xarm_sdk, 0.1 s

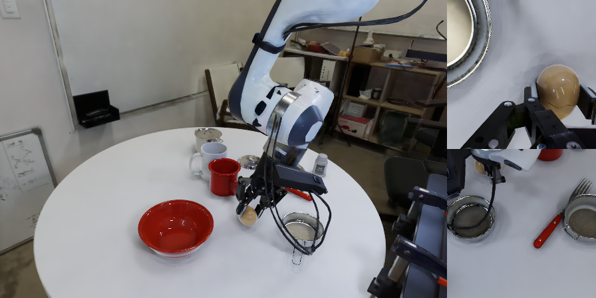R 516 66 28, 21 31 -93, 52 77 38, 44. Camera 242 535 491, 54 -70 -47, -78 -63 4
arm.set_servo_cartesian([515.8, 66.3, 27.7, 157.8, -0.1, 146.1])
arm.set_gripper_position(425)

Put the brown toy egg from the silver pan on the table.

arm.set_servo_cartesian([515.4, 67.0, 26.7, 157.9, 0.1, 146.2])
arm.set_gripper_position(32)
